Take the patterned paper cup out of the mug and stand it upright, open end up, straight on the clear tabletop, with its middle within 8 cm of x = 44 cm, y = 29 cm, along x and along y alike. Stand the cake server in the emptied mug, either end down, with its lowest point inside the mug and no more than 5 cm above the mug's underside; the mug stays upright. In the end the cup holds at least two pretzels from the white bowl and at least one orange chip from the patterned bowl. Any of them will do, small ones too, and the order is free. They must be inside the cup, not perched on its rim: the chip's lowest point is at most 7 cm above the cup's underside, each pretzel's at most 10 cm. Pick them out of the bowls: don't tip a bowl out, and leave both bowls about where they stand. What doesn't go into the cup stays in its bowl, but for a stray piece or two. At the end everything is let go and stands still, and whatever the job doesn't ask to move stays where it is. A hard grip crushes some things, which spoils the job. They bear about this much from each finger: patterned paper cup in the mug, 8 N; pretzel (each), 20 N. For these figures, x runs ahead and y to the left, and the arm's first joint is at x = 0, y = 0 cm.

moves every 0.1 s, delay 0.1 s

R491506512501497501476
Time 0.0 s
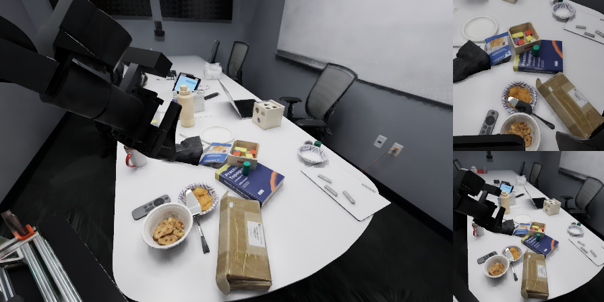C537 R469560326541569559582500443073

R481511525501494501476
R470520542502490502488
R463531552501488504509
R463541556501489505500
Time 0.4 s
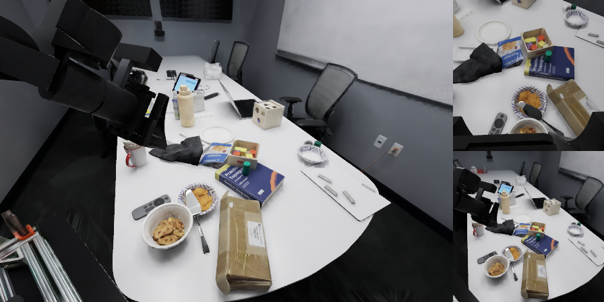C537 R463560335536566566587502451051

R463543556501490505500
R464540557502490505500
R464536559504490504500
R464534561504490504500
